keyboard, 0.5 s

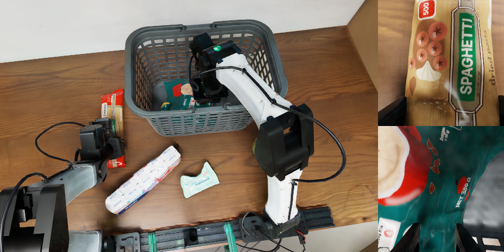R 50 690 388, -9 99 10, 99 8 14, 30. L -278 806 289, -8 78 63, 99 -1 14, 75. Camera 830, 0 92 40, 100 0 0

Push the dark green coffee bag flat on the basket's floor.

R> x1 L> x40
